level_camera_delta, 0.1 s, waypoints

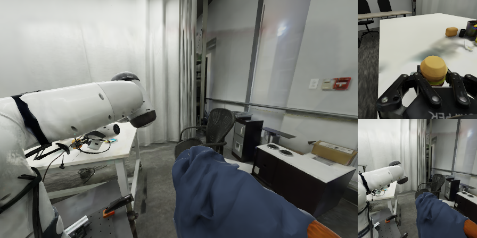R -712 352 706, -94 33 12, 14 4 99, 51. Camera 413, -1 26 96, 100 2 0

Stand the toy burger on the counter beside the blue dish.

R467505473504495498460
